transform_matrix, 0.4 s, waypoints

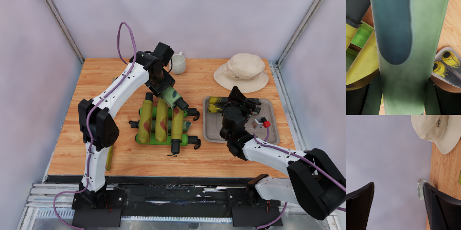R 361 -246 201, 88 -47 -10, -9 4 -99, 70. L 420 36 170, 42 -4 -91, 57 -77 30, 49. Camera -110 -2 859, 51 1 -86, -1 -100 -2
right matrix: -0.472 -0.092 0.877 0.361 -0.882 0.043 -0.470 -0.246 0.005 -0.995 -0.102 0.201; gripper: 0.070
left matrix: 0.708 0.570 0.417 0.420 0.642 -0.765 -0.043 0.036 0.295 0.298 -0.908 0.170; gripper: 0.049

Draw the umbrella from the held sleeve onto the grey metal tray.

right matrix: -0.452 -0.096 0.887 0.405 -0.892 0.047 -0.450 -0.167 0.001 -0.994 -0.107 0.189
left matrix: 0.198 0.739 0.644 0.471 0.943 -0.322 0.079 0.002 0.266 0.591 -0.761 0.188; gripper: 0.024
